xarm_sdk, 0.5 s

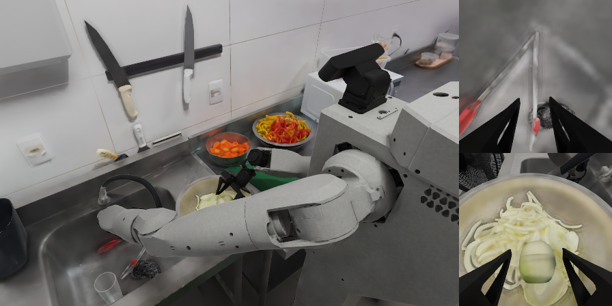R 437 154 309, 2 77 -64, 100 -2 1, 88. L 652 470 86, 4 -39 -92, -82 -54 19, 49. Camera -194 569 1140, 64 -45 -62, -58 -81 -1
right.set_servo_cartesian([436.8, 153.6, 308.5, 179.0, -50.0, 89.8])
right.set_gripper_position(835)
left.set_servo_cartesian([652.5, 469.6, 86.0, 168.3, -19.9, -52.3])
left.set_gripper_position(467)

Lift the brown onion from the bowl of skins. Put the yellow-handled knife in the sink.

right.set_servo_cartesian([436.7, 153.6, 308.6, 178.9, -49.9, 89.8])
right.set_gripper_position(848)
left.set_servo_cartesian([651.1, 468.9, 85.5, 167.8, -19.3, -52.3])
left.set_gripper_position(470)
